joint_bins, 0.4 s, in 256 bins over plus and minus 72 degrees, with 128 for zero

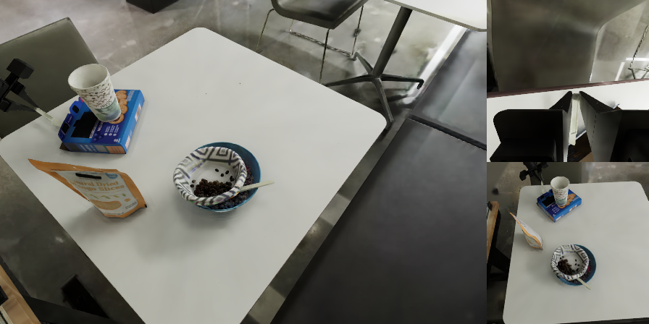R joints 61 140 114 -58 24 -35, 296 397 31, 40 -11 -91, 92 11 39, 7. Camera 236 -405 572, 44 37 -82, 64 -77 0

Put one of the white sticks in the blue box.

123 126 125 129 126 122 0
